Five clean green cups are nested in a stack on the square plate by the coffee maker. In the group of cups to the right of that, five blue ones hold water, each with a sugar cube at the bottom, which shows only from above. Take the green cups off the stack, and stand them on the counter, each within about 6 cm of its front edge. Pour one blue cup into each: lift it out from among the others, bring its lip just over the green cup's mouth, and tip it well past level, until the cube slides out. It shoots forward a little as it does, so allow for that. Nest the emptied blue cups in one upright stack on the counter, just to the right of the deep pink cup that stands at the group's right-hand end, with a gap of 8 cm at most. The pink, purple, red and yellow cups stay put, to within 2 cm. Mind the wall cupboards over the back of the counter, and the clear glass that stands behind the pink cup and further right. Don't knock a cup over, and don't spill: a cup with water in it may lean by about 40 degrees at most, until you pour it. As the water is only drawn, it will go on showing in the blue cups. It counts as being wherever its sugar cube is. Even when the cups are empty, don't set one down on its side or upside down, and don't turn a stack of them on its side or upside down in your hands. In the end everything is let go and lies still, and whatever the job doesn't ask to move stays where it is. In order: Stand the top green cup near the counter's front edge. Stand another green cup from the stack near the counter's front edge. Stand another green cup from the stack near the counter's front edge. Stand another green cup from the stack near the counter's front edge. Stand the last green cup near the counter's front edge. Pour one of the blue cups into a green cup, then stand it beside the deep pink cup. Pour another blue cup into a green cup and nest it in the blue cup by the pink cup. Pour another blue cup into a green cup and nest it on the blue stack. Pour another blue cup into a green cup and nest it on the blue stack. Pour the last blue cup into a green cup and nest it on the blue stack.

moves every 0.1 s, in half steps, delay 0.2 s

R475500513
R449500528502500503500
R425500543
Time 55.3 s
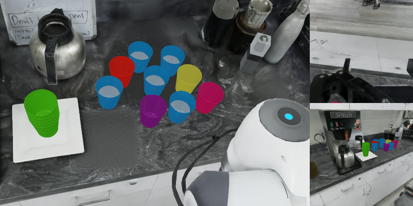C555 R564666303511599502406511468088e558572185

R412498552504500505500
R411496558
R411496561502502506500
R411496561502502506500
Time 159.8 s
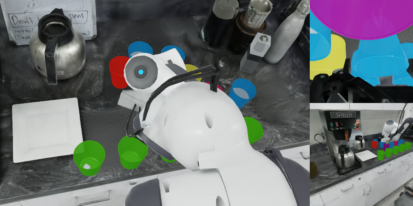C555 R534697405522578558405502532088e533587273

hold
R496502498
R494500499
R496498498
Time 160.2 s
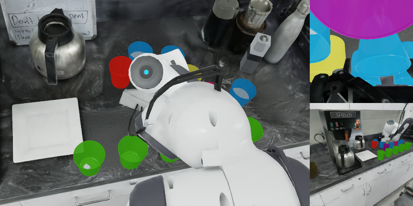C555 R535698405520579559405499532088e534588274

hold
hold
hold
hold
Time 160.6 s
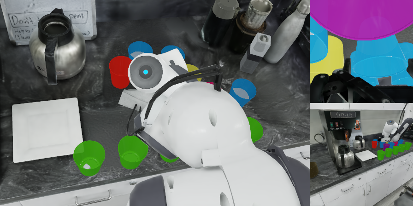C555 R534698405519579559405500531088e534588274

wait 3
R500498497499502498460
R502498499499502498460
R500498497499502498460
R500500497499502498460
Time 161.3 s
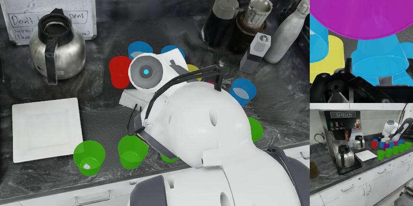C555 R534698405519579559405500531081e534588274

R502502496499502498460
R502502496499502498460
R502502496499502498460
R502502496
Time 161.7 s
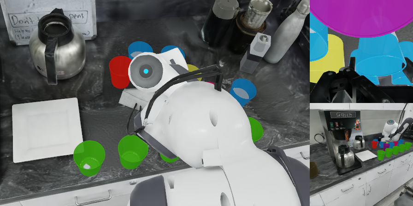C555 R534697406519579559405500531075e534588274

R502502496
R502502496
R500502497
hold
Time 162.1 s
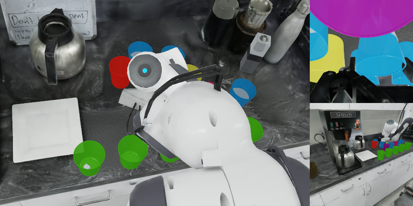C555 R534697406520579558405500532075e534587274

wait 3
R500480500
R500458503
R501428502
R497402502
